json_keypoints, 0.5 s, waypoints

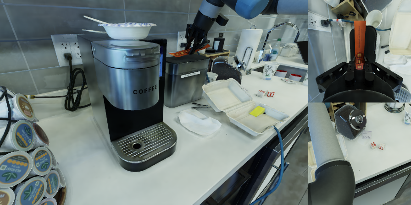R 865 87 265, 46 -2 -89, -89 3 -46, 26. Camera 361 625 377, 72 -50 -48, -56 -83 2
{"arm": {"points": [809.5, 89.5, 370.9, 885.5, 85.9, 275.2, 844.9, 87.3, 253.9]}}

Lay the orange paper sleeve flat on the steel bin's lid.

{"arm": {"points": [818.2, 92.2, 371.8, 883.1, 89.1, 270.4, 865.0, 89.7, 260.8]}}
